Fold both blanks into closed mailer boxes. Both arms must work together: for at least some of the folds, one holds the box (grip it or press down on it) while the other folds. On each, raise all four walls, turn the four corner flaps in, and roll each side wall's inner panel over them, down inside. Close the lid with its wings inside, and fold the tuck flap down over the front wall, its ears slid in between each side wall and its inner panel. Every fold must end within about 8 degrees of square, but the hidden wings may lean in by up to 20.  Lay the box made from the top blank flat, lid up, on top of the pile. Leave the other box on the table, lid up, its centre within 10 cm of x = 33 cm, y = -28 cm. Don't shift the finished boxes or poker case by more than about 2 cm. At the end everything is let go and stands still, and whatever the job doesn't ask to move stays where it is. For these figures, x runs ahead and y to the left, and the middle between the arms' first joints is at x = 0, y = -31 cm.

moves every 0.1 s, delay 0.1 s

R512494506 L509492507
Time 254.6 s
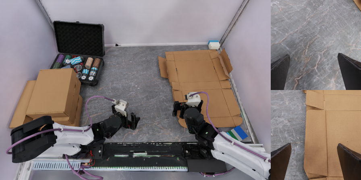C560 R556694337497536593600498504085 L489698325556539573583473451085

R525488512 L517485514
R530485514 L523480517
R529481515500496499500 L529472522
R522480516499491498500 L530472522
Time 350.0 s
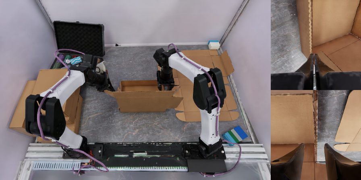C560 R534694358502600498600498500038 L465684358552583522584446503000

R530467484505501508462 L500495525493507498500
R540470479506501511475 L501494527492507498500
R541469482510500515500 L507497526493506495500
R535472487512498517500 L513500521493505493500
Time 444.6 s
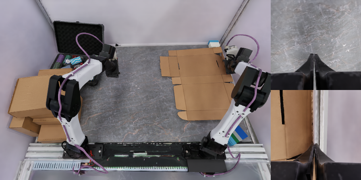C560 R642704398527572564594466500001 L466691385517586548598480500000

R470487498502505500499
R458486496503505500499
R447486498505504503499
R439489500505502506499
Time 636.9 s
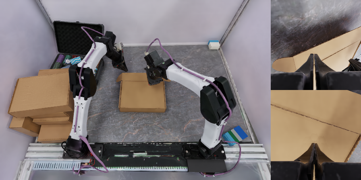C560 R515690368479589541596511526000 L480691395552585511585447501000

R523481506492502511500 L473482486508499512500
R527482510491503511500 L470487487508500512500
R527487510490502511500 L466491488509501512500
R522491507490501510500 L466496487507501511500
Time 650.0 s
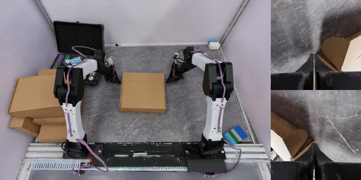C560 R542706381436577506576564496000 L467708382556581517582443500000

R511484504501496502500 L494442493505499511500
R501488500502492503500 L501433494509498510500
R495490499503490504500 L507432487510498510500
R494496498502491504500 L509445488508498508500
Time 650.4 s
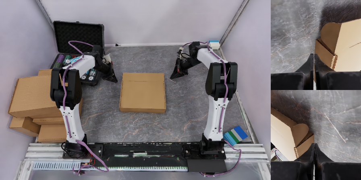C560 R547700385435576509576565501000 L464698380547586518588452500000

R491497498503489504540 L513462487509502508500
R488497499504486504540 L515478487510507509500
R484496500507483505540 L519487483512511511500
R481497500508481506540 L522489480514515512500
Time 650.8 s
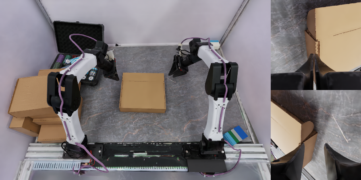C560 R546694387433573509574565516041 L470690376541589522591461491000

R478502497508480507540 L521489481516516512500
R477505497508479507531 L520487486519517511500
R474510496509478507508 L519487489520517511500
R472512496509477508500 L520487489520517511500
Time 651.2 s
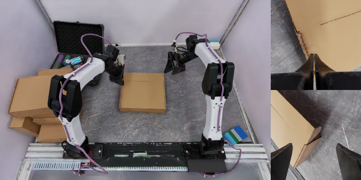C560 R540692389428570505566565538083 L477691368535591523592473470000

R469514495510476509500 L521487490520517511500
R468515495511476509500 L521487490520517510500
R467515493511476510500 L520487490520517510500
R465515492512477510500 L520487491520517510500
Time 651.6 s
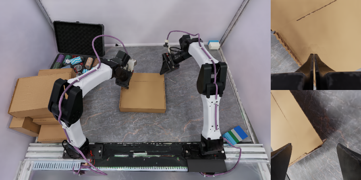C560 R533693389425566499553562557083 L483691363530591527587486452000

R464513491512477511500 L516496495517511507500
R464512490512477511500 L513505499513506503500
R473511493508483509500 L505504504510501500500
R475510492507484509500 L503501507508499499500
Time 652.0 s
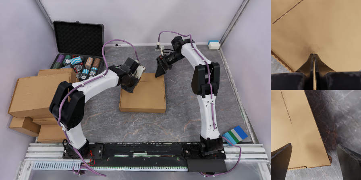C560 R524695388421561491534556576083 L488694358527591531580497440000

R478510491505486508500 L505498508508499498500
R477509491505486508500 L504500506507499498500
R481510491503489506500 L503500504505500499500
R482510489501491506500 L503503502504500499500
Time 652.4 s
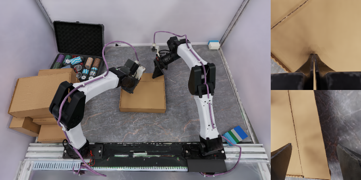C560 R518695387419557486519548586083 L489695359528590535580498440000

R485510490500492505500 L502504502504500499500
R486510490500493505500 L502506501504499500500
R485510490500493505500 L502507500503500500500
R484510490499493505500 L502509500
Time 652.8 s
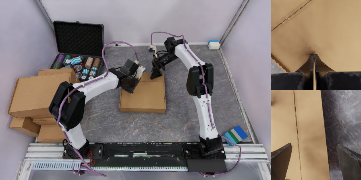C560 R515694386419556484514545588083 L489695360529589536580498440000

R484510490499492505500 L501510499
R486511491499493505500 L501511498
R490511492498495504500 L500511498
R493511492496497503500 L500511497
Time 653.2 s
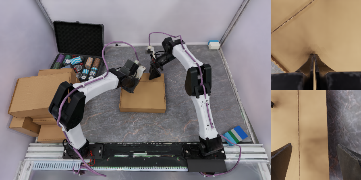C560 R512694386418554482506540591083 L489695360529588537580498440000

R495511492495498502500 L500511497
R495511492494499502500 L499511497
R495511492494499502500 L499511496
R496511492494499501500 L499511496
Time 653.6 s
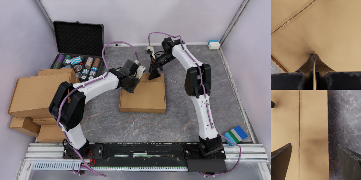C560 R511694386417553481505540591083 L490695361530588537580498440000

R497510493495499500500 L499511496
R498507495496499500500 L499511496
R500502498 L499511496
R500498500 L499511496
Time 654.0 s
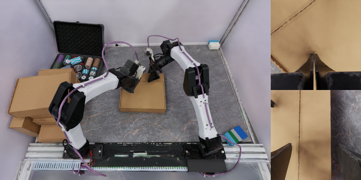C560 R510698383417551477504546589083 L490695361530588537580498440000

R500495503 L499511496
R500495504 L499511496
R500495504 L499511496
R501496503 L499511496
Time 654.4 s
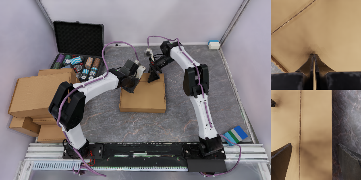C560 R510697383417551477504546589083 L490695361530588537580498440000

R501498501 L499511496
L499511496
L499511496
R501498498 L499511496
R501498495501501499500 L499511496
R502497492 L499511496
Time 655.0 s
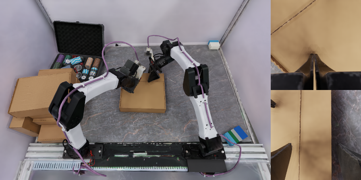C560 R510698383417551477503546589083 L490695361530588537580498440000

R501494490 L499511496
R500484495505501499500 L499511496
R499480497505501499500 L499511496
R498476499505501499500 L499511496
